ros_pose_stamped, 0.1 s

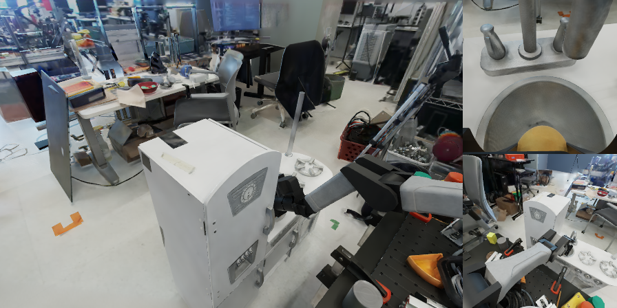R 571 -85 274, 77 -12 -63, -15 -99 1, 52. Camera 232 460 997, 59 -57 -57, -69 -72 1
pose: {position: {x: 0.5712, y: -0.0855, z: 0.2735}, orientation: {x: 0.900, y: -0.066, z: 0.428, w: 0.036}}
gripper: {position: 0.0520}

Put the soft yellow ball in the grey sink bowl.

pose: {position: {x: 0.5730, y: -0.0903, z: 0.2757}, orientation: {x: 0.897, y: -0.071, z: 0.434, w: 0.034}}
gripper: {position: 0.0117}
